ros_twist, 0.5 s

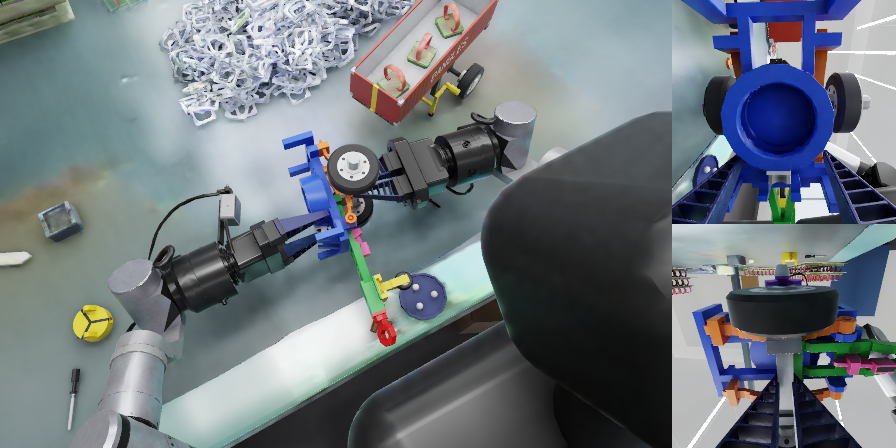R 378 -34 174, 17 99 0, -99 17 0, 14. L 349 35 175, 1 -100 1, -1 1 100, 80. Camera 92 151 918, 31 -17 -94, -48 -88 0

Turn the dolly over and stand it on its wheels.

right_twist: {linear: {x: 0.000, y: 0.000, z: 0.000}, angular: {x: 0.00, y: 0.00, z: 0.00}}
right_gripper: {position: 0.000}
left_twist: {linear: {x: 0.001, y: -0.026, z: 0.000}, angular: {x: 0.00, y: 0.00, z: 0.00}}
left_gripper: {position: 0.080}
